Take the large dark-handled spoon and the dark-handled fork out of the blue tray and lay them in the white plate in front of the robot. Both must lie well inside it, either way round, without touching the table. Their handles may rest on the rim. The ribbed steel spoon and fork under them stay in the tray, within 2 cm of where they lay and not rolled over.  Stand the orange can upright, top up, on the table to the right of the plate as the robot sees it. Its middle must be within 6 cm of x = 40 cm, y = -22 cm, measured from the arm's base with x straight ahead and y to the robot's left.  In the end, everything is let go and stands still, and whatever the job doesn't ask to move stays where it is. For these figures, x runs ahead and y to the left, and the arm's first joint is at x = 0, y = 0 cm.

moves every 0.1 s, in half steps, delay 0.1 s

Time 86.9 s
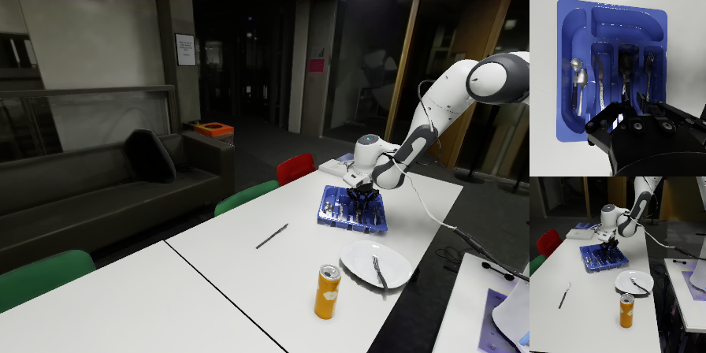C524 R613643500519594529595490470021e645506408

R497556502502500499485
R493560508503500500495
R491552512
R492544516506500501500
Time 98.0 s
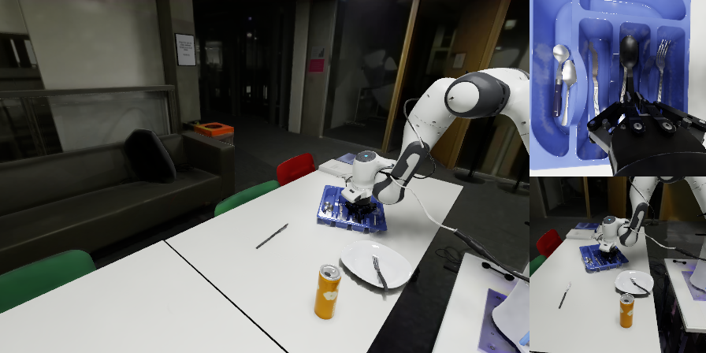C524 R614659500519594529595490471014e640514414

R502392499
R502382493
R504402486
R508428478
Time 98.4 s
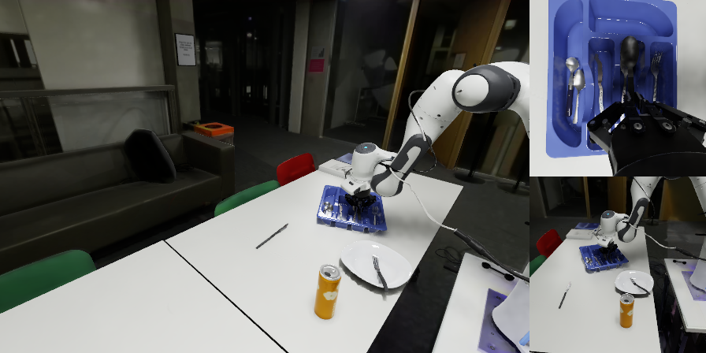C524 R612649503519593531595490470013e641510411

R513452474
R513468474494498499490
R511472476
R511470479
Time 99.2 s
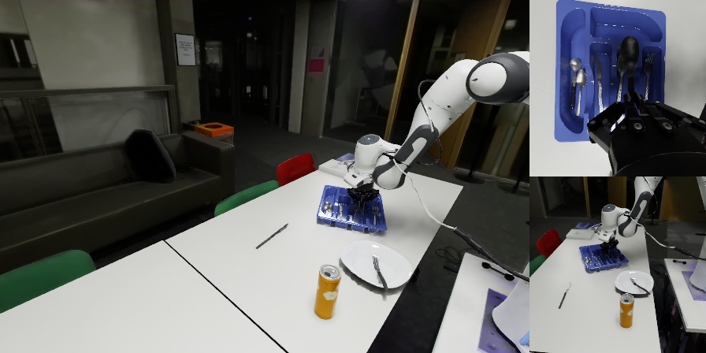C524 R614642500519594530595489471013e645505407

hold
R500508503
R498510504
R497508505
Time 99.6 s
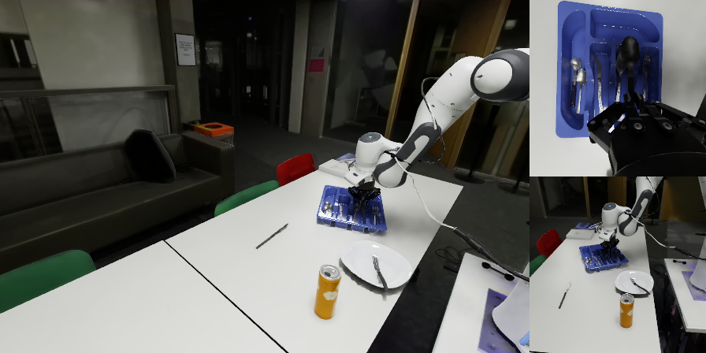C524 R614641499519594529595489471013e646504406

R498508507
R498506507
R498506507
R496506508
R496504508
R496502508
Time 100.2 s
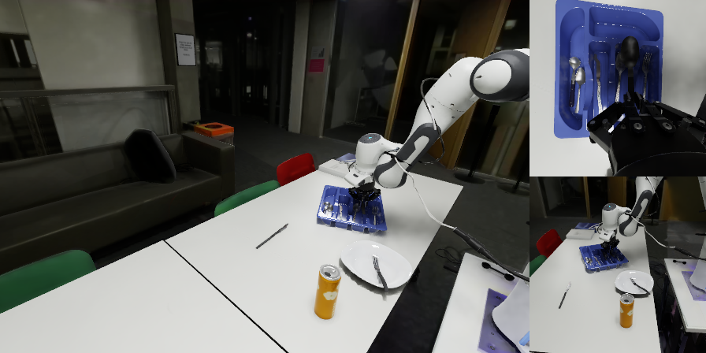C524 R614642499520594529595489471013e645504406

R496500508
R498500507
R498500504
hold
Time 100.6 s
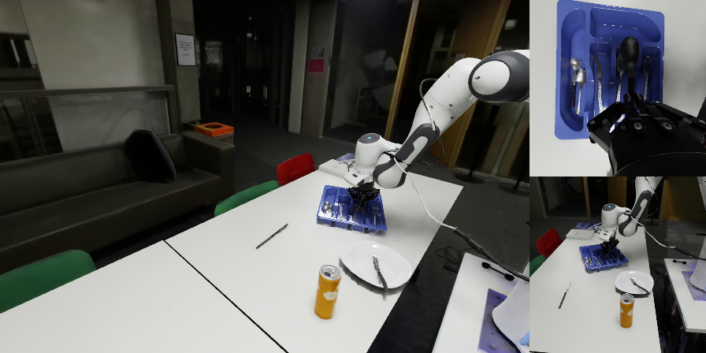C524 R614642500520594529595489471013e645504407

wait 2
R493492472498502501490
R485484443496502501490
R481476418494502502490
R477470393491500502490
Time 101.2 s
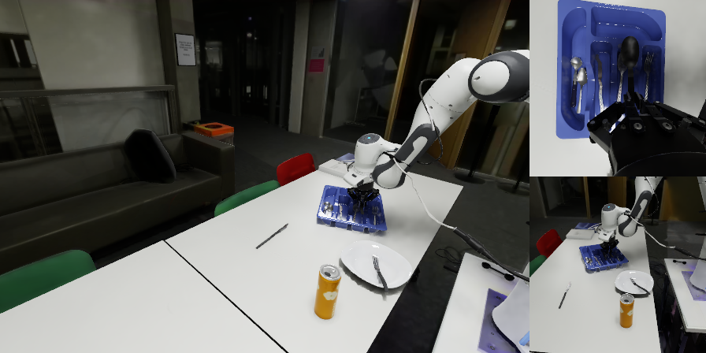C524 R612642498519594529595490471013e645504406

R480464381491500502490
R486462379493502501490
R491466375492502499490
R495472374492502499490
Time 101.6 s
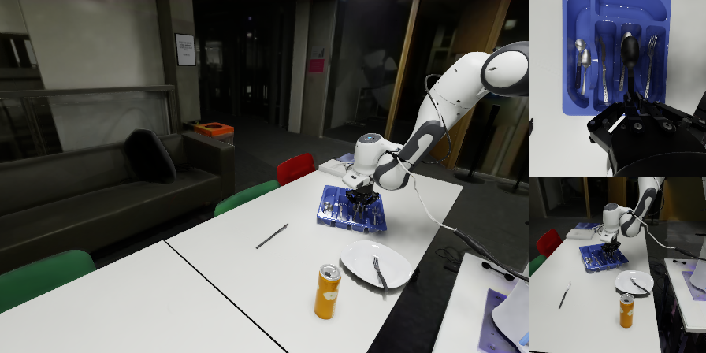C524 R607640486516595526596491472013e646500401

R495476377492502499490
R496480376492502499490
R495482377492502499490
R496484378492502499490
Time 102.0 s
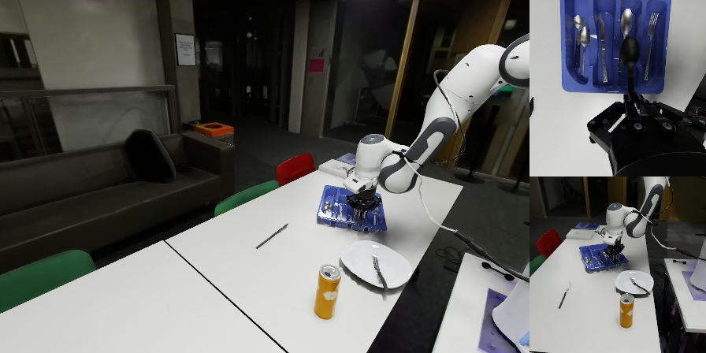C524 R603640471515596522596492473013e647496394

R496482378492502499490
R496482378492502499490
R497482383493502498490
R497482383493502498490
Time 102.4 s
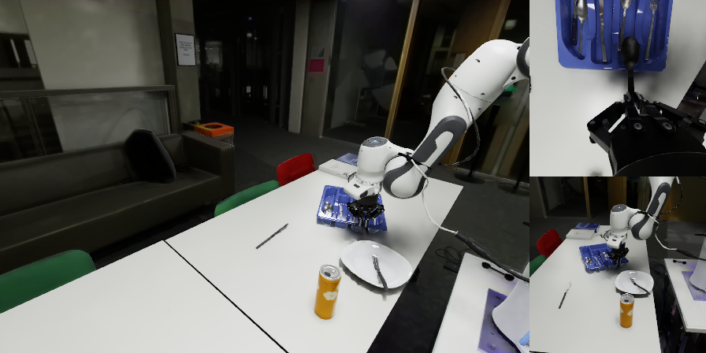C524 R599640457513597518596492473013e648493389

R497484383493502498490
R499484386493502498490
R499484386493502498490
R499484386493502498490
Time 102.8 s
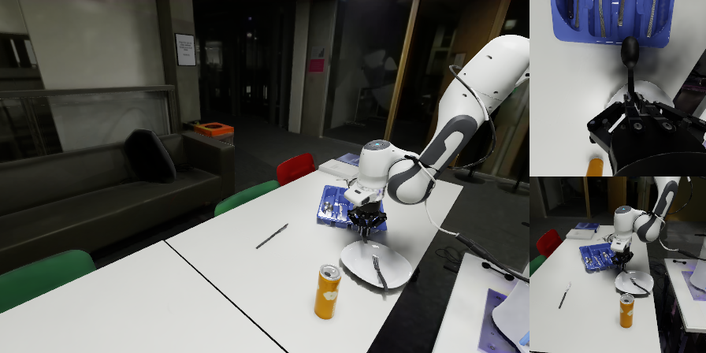C524 R595640442512598514596492473013e648491383

R502484389493502498490
R502492389493502498490
R501500392493500498490
R504506398493500498490
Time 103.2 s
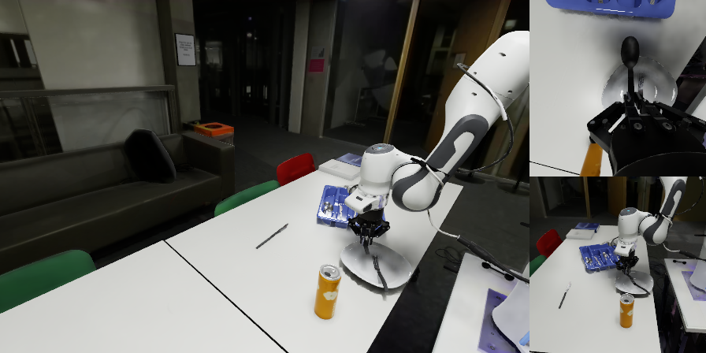C524 R592640428511599510596492473013e649489378

R507520418
R509528440
R511534459
R509536470
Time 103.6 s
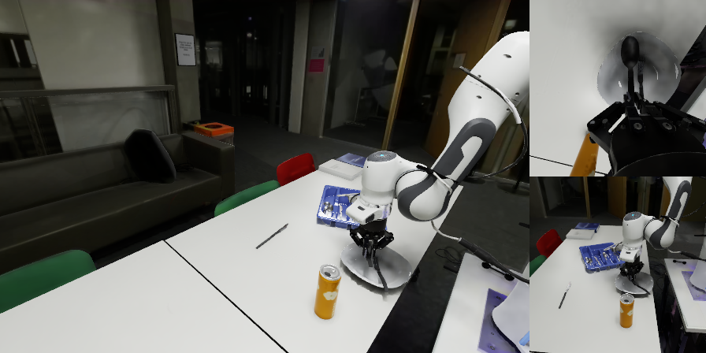C524 R590642417511599507596491473013e648489376

R510532477
R509530483
R509526488
R508524491
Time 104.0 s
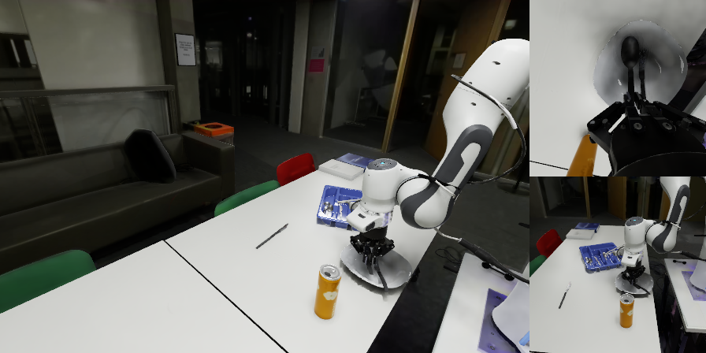C524 R591647414511599506596491473013e645491379

R508522494
R508522497
R506520498
R504516499
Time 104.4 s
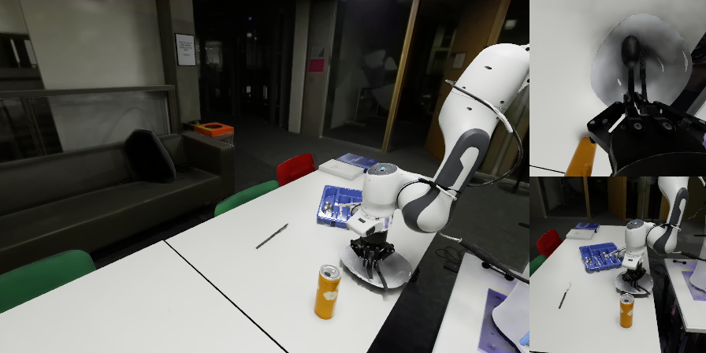C524 R591650413511599506596491472013e643492381

R504510502
R504506502
R504504502
R504504502
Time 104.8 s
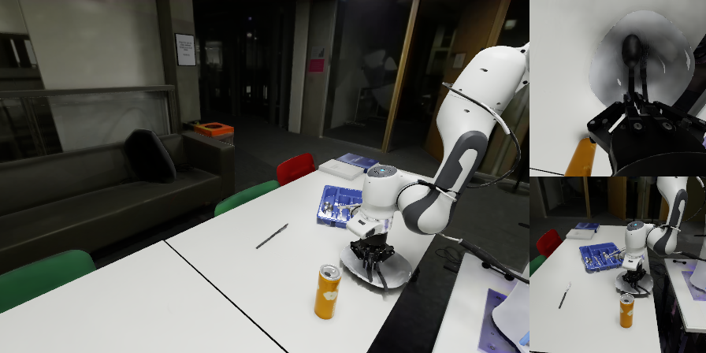C524 R591651413511599506596491472013e642492382

R504504502
R504504502
hold
hold
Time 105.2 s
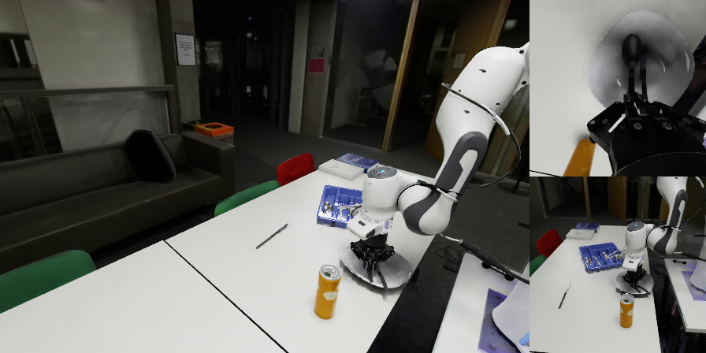C524 R591652413511599507596491473013e642493382

hold
hold
R500498500500500500514
R500498500500500500510
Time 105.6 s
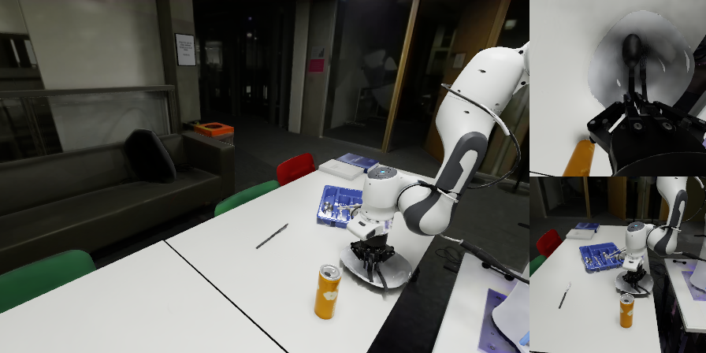C524 R592652413512599507596491473013e642493382

R500498500500500500510
hold
hold
hold
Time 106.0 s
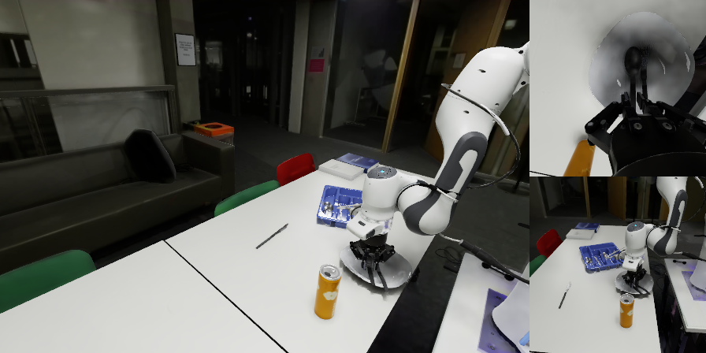C524 R591652414512599507596491473023e642493382

hold
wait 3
R502470499
R502440499
R503410498
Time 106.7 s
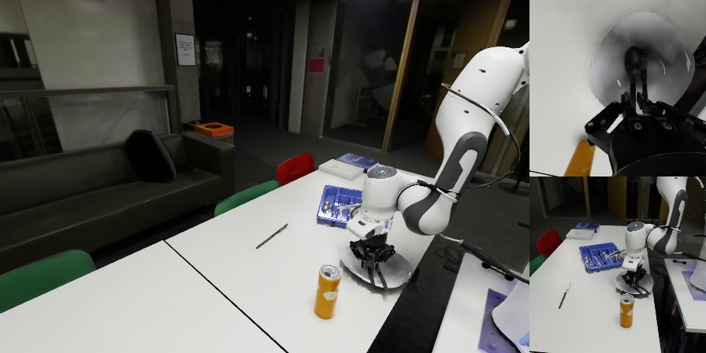C524 R591651414511599507596491473023e643492381

R506388498
R512408499
R519438495
R522468493
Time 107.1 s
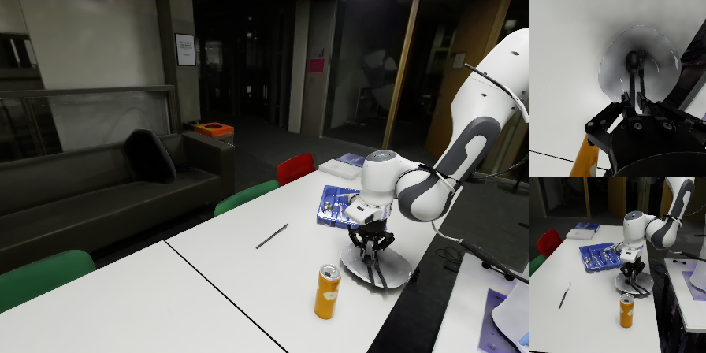C524 R589640414511599507596492472023e649488374

R523488490
R519494492
R515494493
R512492496
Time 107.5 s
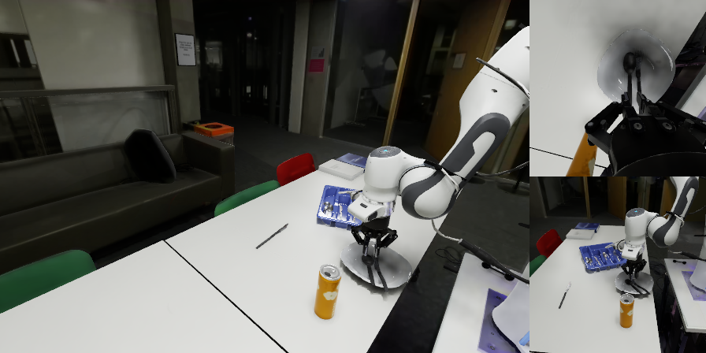C524 R590638414511599508596491473023e651487371

R508492497
R504494499
R502496499
hold
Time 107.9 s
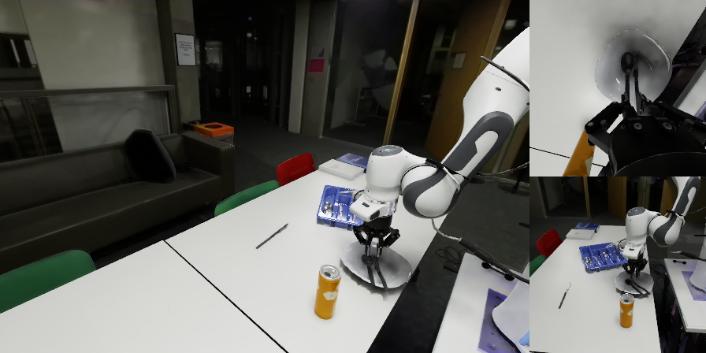C524 R591637413512599507596491473023e652487369

hold
hold
hold
R484464490498502501540
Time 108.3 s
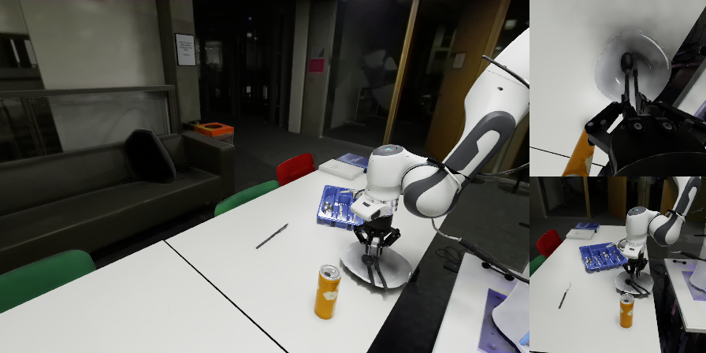C524 R592637413512599507596491473023e653486368

R471426479497504505540
R446396464498504507540
R427380453499504508540
R420398444499502508540
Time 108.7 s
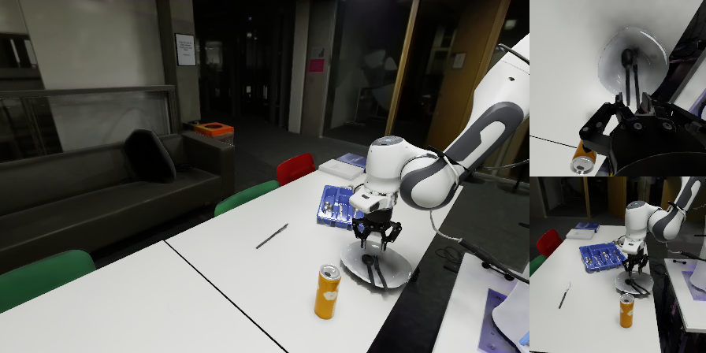C524 R588629410510599505595492471051e657485363

R419422442498502507531
R425448447497504505522
R422472447497506505512
R417486446495508504500
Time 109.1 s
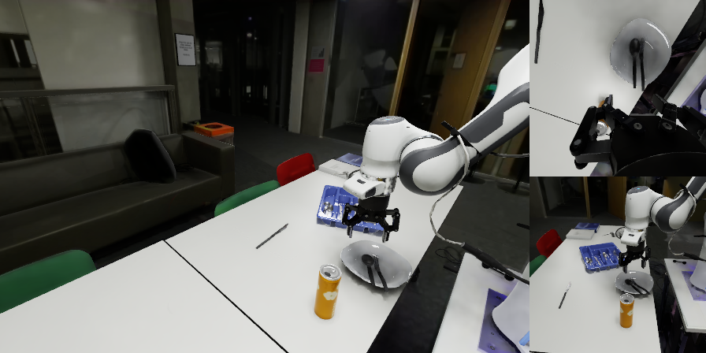C524 R577616402506600504596496471086e662485356

R415494444495508504500
R409502442495508504500
R406508442492508503500
R408510445492508503500
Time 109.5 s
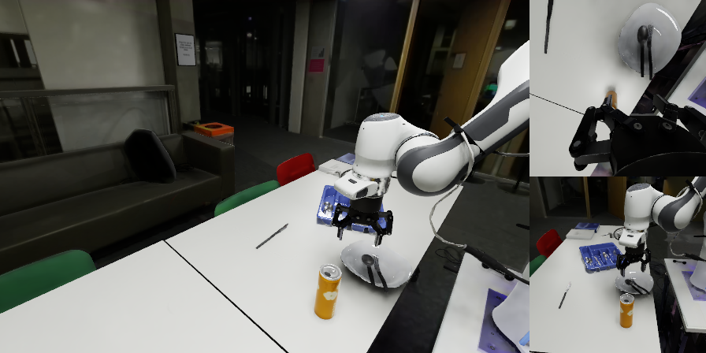C524 R568614393503600504595498470087e660485356

R427512459494508502500
R433512466494508502500
R439510471496508501500
R442510475497508502500
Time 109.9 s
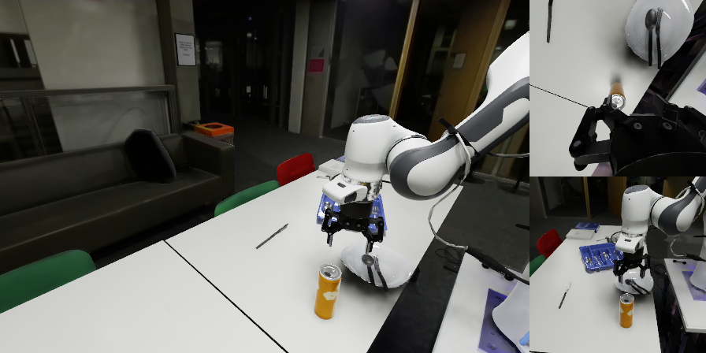C524 R560614387502600502595499469087e655485359

R446510477497506502500
R451510480
R456510483
R459508487
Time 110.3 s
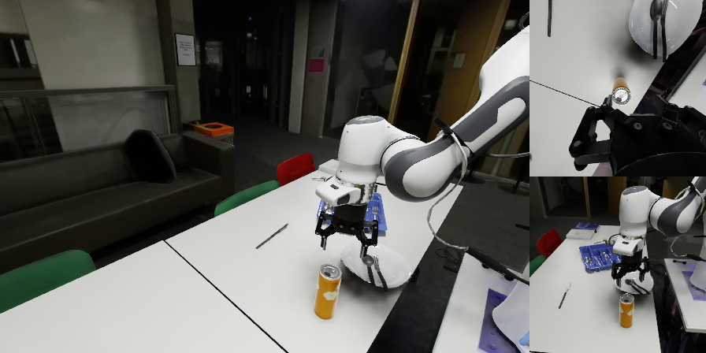C524 R555615384501600500595499468087e653486360

R460508488
R461508490
R463510491
R468510495
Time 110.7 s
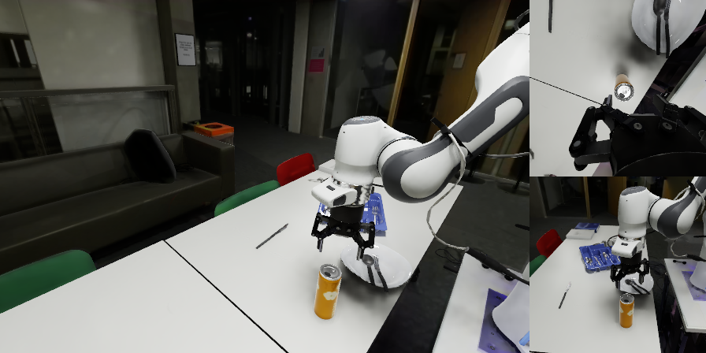C524 R552615381500600499595500468087e651486361

R473510498
R477508500
R480508500
R483508501
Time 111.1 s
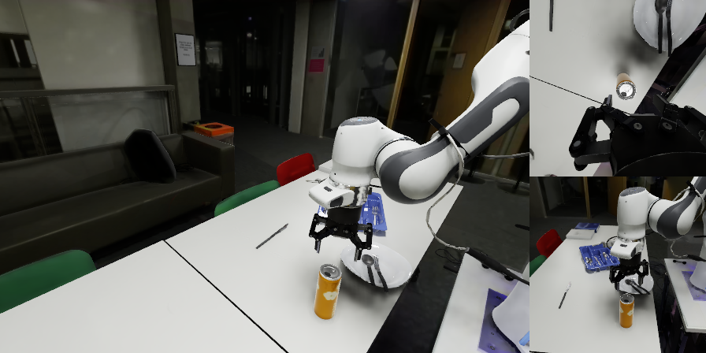C524 R551615381500600500594500467087e650487362

R488506501
R492504503
R498502504
R501498504
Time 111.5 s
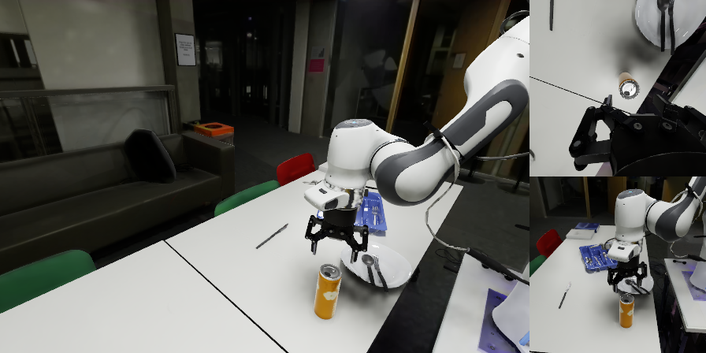C524 R549616380501600500594499466087e648487364

R502498503
R503496500
R503496500
R503496500
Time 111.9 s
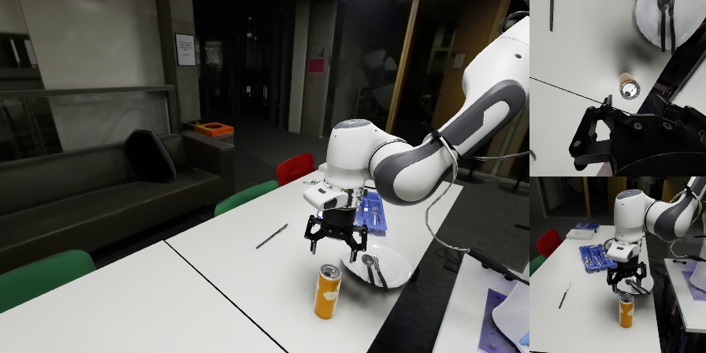C524 R548616381501600500594499466087e647488364

R503496500
R503496500
R503498500
R503498500
R504526499
R506548498
R505566496
R503562495
R501562494
R498554494
